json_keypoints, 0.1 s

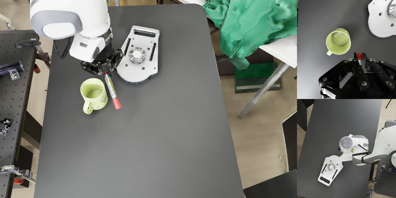R 470 13 176, 1 -5 -100, 94 33 0, 17. Camera 577 -449 910, 3 44 -90, 100 -6 1
{"arm": {"points": [468.4, 19.5, 295.6, 452.6, 6.8, 175.9, 487.8, 19.2, 175.7]}}

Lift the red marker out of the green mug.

{"arm": {"points": [501.0, 18.8, 245.6, 495.0, -3.2, 127.3, 514.6, 0.9, 127.3]}}
